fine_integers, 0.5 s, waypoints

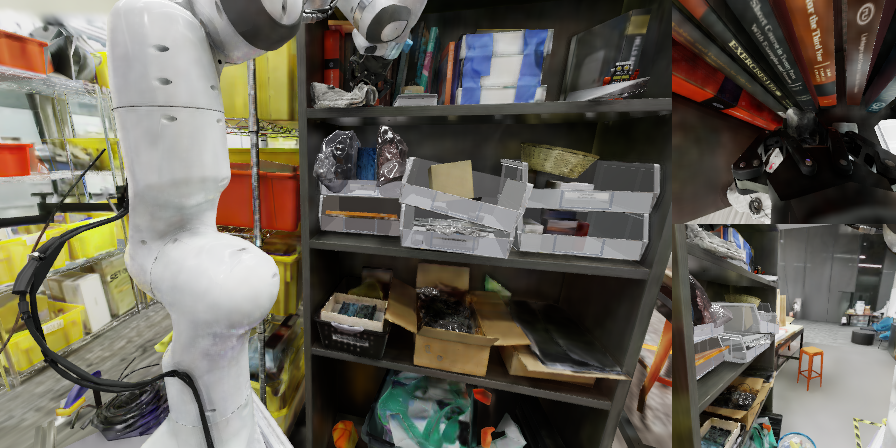R 607 289 433, 30 75 -59, 58 -63 -51, 53. Camera -100 -380 289, 65 71 -27, 74 -67 1
60715,28911,43267,-22162,-5712,-6930,5348

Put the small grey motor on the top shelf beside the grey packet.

60287,29099,42236,-22125,-6126,-6675,6764
